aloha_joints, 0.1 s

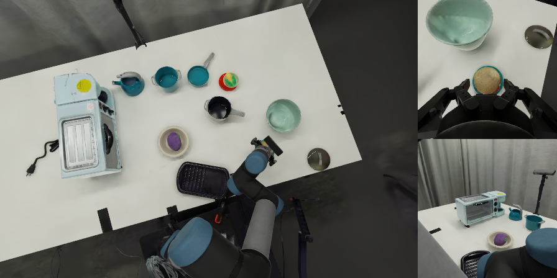R joints -239 -68 124 -173 -95 10, 391 -435 56, 15 -43 -89, -94 -34 1, 85. Camera 368 -140 1138, 15 -5 -99, -34 -94 0
[-4.170, -1.191, 2.173, -3.015, -1.666, 0.174, 1.00]

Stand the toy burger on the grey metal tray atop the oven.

[-4.173, -1.157, 2.163, -3.041, -1.662, 0.169, 1.00]
